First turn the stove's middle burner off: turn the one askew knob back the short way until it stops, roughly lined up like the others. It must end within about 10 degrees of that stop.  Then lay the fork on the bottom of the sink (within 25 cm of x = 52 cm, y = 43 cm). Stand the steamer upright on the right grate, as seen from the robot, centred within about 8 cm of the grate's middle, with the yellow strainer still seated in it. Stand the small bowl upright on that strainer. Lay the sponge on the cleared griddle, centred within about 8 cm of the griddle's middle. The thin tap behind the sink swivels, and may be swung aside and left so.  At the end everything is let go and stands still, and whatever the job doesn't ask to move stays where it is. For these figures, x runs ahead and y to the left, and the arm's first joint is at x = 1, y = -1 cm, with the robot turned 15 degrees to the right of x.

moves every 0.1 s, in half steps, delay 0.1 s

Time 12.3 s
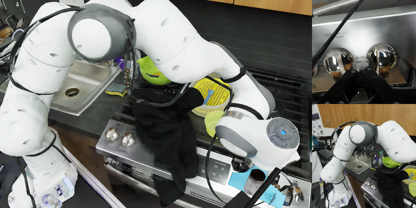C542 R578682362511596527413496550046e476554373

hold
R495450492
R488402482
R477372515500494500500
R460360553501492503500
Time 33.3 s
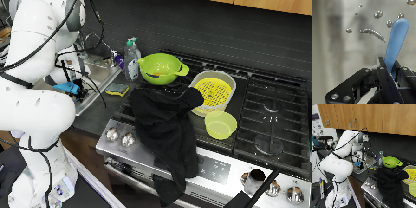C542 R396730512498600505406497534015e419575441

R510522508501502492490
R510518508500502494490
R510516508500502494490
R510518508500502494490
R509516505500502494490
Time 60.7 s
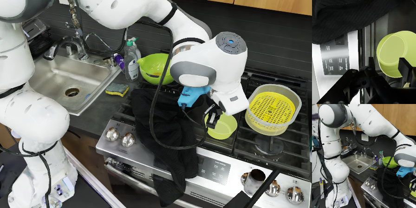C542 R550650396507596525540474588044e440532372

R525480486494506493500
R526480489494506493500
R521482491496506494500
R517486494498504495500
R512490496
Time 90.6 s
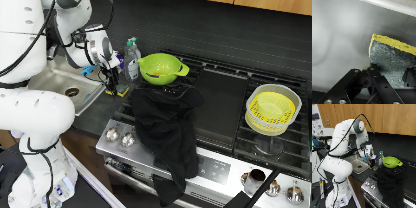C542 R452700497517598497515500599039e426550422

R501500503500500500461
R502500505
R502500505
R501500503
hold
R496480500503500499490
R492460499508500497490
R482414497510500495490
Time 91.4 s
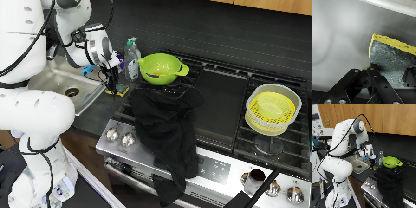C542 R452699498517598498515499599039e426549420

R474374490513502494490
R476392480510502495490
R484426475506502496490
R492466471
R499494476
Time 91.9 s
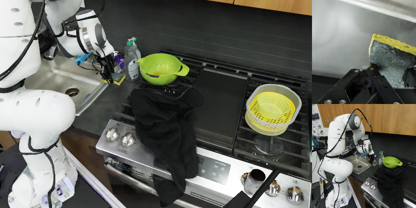C542 R449683499520598504514493599039e423542411

R501504481
R499504487
R499502491
R497498497
R497496501
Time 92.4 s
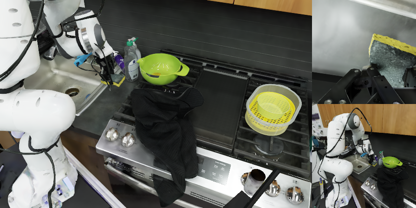C542 R449684496521598502515495599039e423541410

R499496504
R499498504
hold
hold
hold
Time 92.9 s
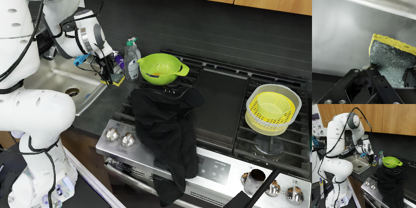C542 R449683497521598504515493599039e423540409

hold
R506454485503500499490
R512408468505500498490
R524368449508500497490
R533344431506500496490
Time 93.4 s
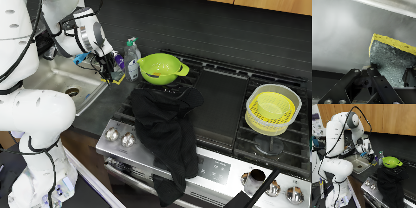C542 R451673495522597507516489598039e423536399

R545340417
R556346410501500496490
R578364410
R597382411501500498490
R601414423501500498490
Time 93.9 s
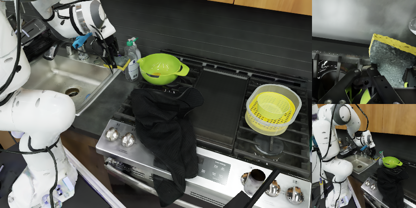C542 R462649484524596510518485597039e423530378

R595440436
R587458446498500499490
R566472461
R569478467
R574482469496498500490
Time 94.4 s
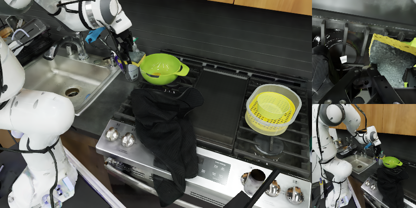C542 R478640475525596512520482596039e423529366

R588482467
R576482476
R580482482499498502490
R583482485
R594484485
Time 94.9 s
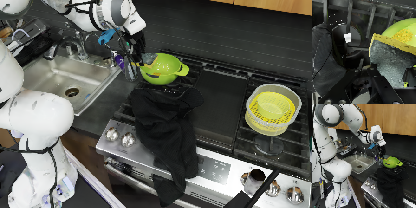C542 R492638468526596511521483596039e424529364

R581488491
R586494495499498502490
R589498496
R600500496499498502490
R588502500
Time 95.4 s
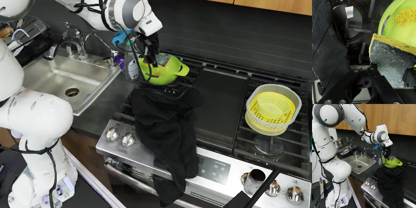C542 R508637463526596512522482596039e426529366

R592504499
R595508498
R605510495
R591508499499496502490
R595512498
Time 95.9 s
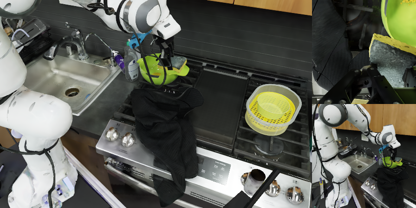C542 R522638459525596512523482596039e430530372

R597516499
R606522498
R592520499
R594526500
R596532501
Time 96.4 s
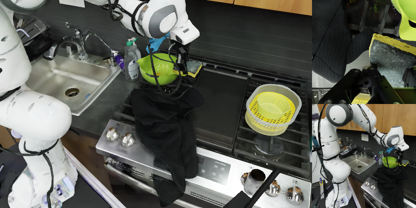C542 R535640456525596513523482596039e434531379

R603536499
R592534501
R592540499
R592546499
R597554499
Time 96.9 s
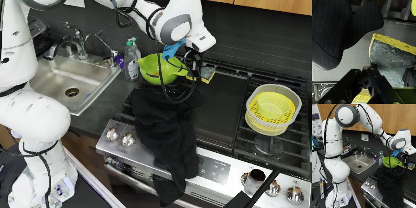C542 R549647452525596512523482596038e441536389

R585548503497496501490
R581558506495496502490
R579566511492496503490
R581576512492494505490
R570570514493494506490
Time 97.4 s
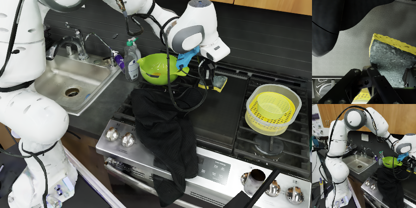C542 R560655449525596509524485596038e448541397

R558576516491494507490
R546574520490494509490
R536570523489496511490
R531564525489496511490
R527556523491496512490
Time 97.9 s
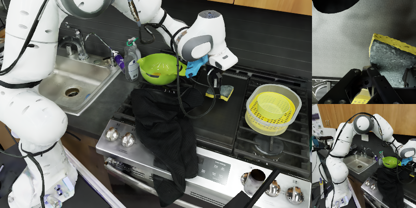C542 R567666449523597502523492597038e455549405

R523544519494496510490
R519540518496498509490
R512536518496498509490
R508536518496498509490
R506532517498498510490
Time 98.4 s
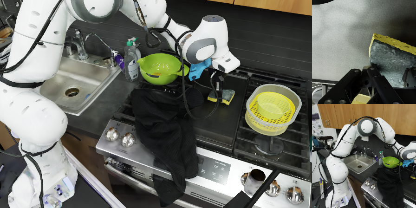C542 R570671450521598498522497597038e458554409

R506532517498498510490
R506532517496500509490
R506530517497500507490
R506526517499500508490
R505522515500500506490
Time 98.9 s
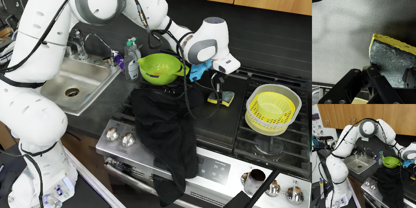C542 R570674450520598496522499598038e459556411

R503518514502500507490
R501516513502500507490
R501516513502500507490
R504516512502500507490
R503512510
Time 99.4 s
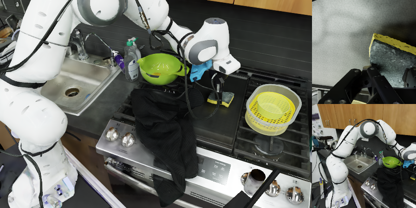C542 R570675451518598496523500597038e460557411

R504508506
R501504503
hold
hold
hold
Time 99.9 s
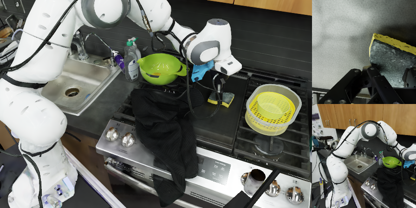C542 R571676452517599496522500597038e462559412

hold
hold
hold
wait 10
R498498499500500500538
R498498499500500500538
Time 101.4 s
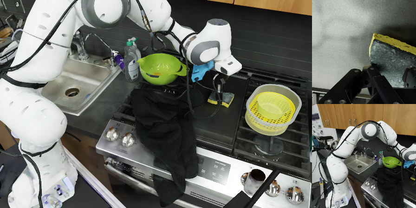C542 R571676452516599496522500598042e462559412

R498498499500500500538
R500496500501500498530
R501494503501500498521
R501494503501500498512
R501494503
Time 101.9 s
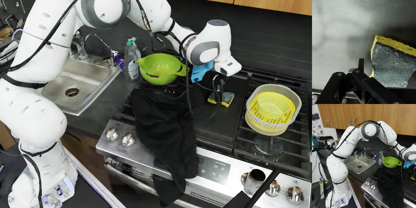C542 R570677452516599496522500598077e462559412

R501494503
hold
hold
hold
hold
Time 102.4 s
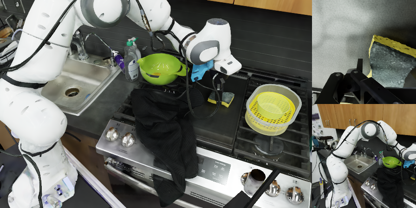C542 R570676452517599497522500598076e461558412

hold
hold
R505454481508500495500
R508408462516500491500
R502368445521500491500
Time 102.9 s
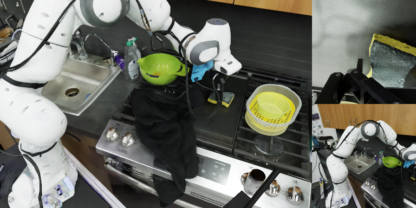C542 R572673451519598499522497597076e460555409

R491344434519500495500
R480350436516498498500
R471364442513498501500
R470414461506496502500
R475456475
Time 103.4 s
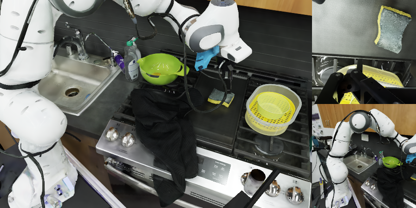C542 R572646441524597510523485596076e453543397

R482488486
R488506493494496504500
R496506494495498502500
R500502496
R504498495
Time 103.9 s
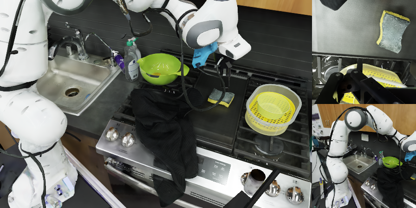C542 R569645440523597510522485596076e450540394

R506498496
R505496498
R506496502
R505496504
R505498504
